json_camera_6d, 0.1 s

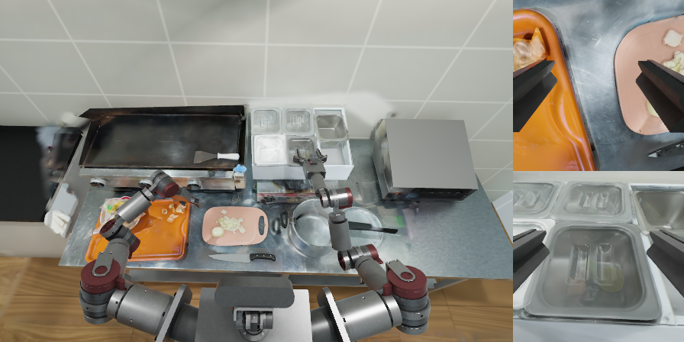R 240 -99 1311, -3 -59 80, 100 -2 3, 80. L -330 175 1422, 19 43 88, 97 7 -24, 69. Camera 1399, 1 -55 -83
{"right": {"position": [0.240, -0.099, 1.311], "rotation": [-0.003, -0.804, -0.595, 0.999, -0.023, 0.026], "gripper": 0.080}, "left": {"position": [-0.330, 0.175, 1.422], "rotation": [0.164, -0.901, 0.401, 0.968, 0.070, -0.240], "gripper": 0.069}}

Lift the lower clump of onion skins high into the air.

{"right": {"position": [0.240, -0.099, 1.311], "rotation": [-0.002, -0.805, -0.593, 0.999, -0.021, 0.026], "gripper": 0.081}, "left": {"position": [-0.379, 0.192, 1.432], "rotation": [0.295, -0.851, 0.433, 0.950, 0.212, -0.231], "gripper": 0.070}}
